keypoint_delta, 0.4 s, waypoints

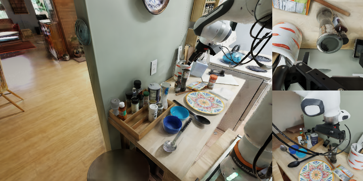R 399 392 914, -24 94 24, -70 0 -72, 88. Camera 644, 0 57 82, 100 0 0

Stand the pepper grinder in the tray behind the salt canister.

R482575517500500501500500501
